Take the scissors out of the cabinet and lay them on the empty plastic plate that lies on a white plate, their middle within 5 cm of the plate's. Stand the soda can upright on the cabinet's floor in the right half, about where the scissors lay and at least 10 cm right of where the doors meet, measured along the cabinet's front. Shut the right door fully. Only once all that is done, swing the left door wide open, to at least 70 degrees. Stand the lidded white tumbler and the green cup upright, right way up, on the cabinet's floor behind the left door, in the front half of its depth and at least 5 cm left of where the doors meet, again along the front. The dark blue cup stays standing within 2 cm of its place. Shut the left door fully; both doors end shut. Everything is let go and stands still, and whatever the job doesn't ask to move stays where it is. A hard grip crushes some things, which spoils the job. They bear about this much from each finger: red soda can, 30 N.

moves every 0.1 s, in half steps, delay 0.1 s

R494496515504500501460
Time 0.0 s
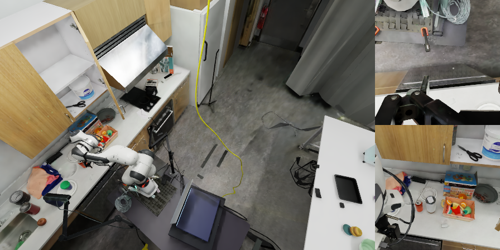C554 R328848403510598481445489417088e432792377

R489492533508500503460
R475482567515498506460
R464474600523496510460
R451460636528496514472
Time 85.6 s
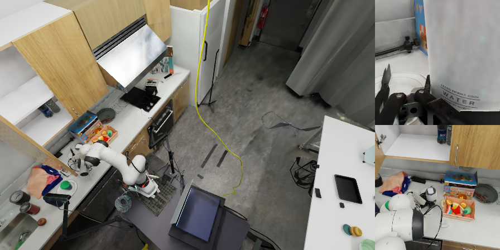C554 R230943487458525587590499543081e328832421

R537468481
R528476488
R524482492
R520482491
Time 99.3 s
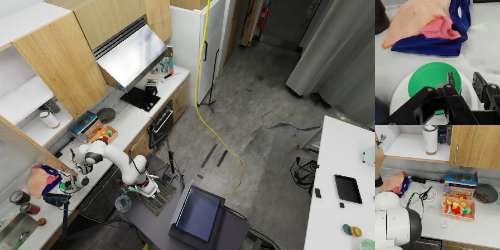C554 R219942402419555522537518591030e335817417

R480518501
R484508502
R488504500
R488504500
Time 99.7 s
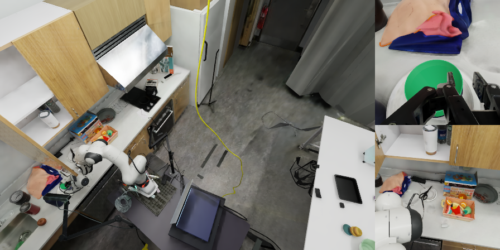C554 R217944403420555521537519591030e333820418

R490504500
R490504500
R492506499
R494506497
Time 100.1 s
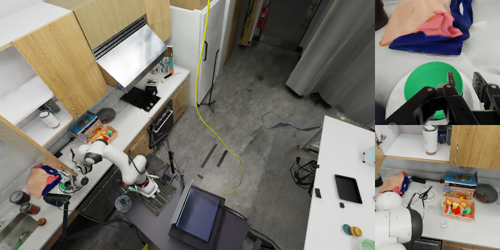C554 R216944403420556520536518592030e333820418

R497504495
R499502496
hold
hold
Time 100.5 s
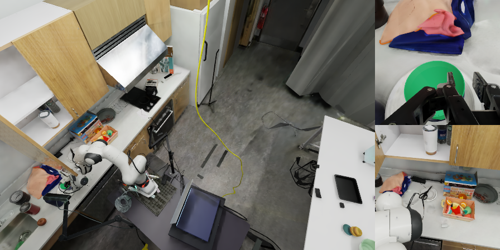C554 R215945403420557520535517592030e333821418

R502496502
R502496502
R504496503
R502496502
R502496502
R502496502
R502496500
R502494500500502502470
R502492500500502502470
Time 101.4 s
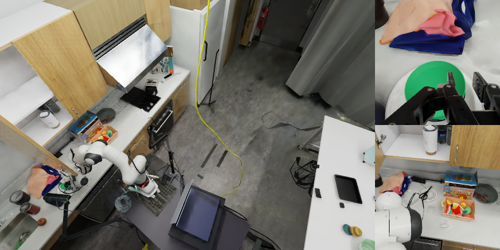C554 R215945403420556520535517592030e332821417

R502492500500502502471
R504492501500502502487
R504492501
R504492501
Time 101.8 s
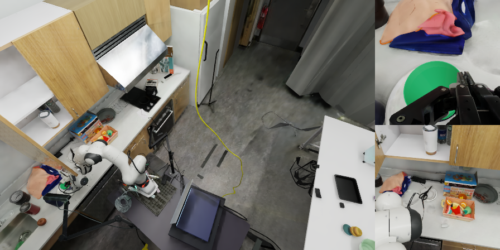C554 R215945403420556520535517592004e332821417

R508484501
R512476500
R518454501
R526438500
R526416500
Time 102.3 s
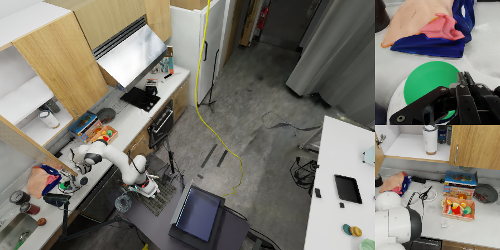C554 R215942403419555520535517592004e334819417

R527402498
R524400500
R522404501
R522428503
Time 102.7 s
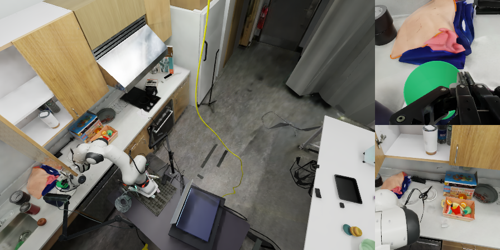C554 R216929402419554520536519591004e339811415

R521452507503498494496
R519478509503498494496
R517496511503500492496
R515506510503500494496
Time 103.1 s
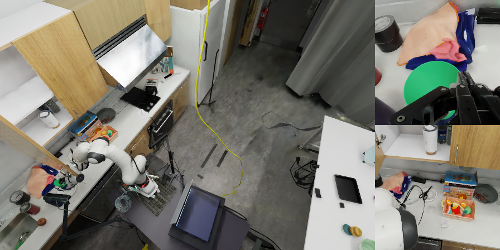C554 R216920401418554520535520592004e344806413

R515508508503500494496
R513508508
R513506508
R511504508
